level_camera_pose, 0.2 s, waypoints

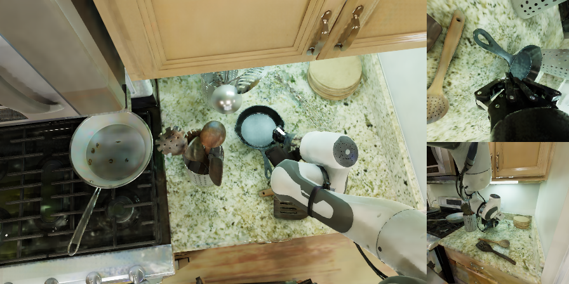R 195 1036 334, -29 89 35, -57 -45 69, 6. Camera 1104, -1 95 31, 100 1 0
R549759333471589535443455569006

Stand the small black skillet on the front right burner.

R549754331472589535444455570000
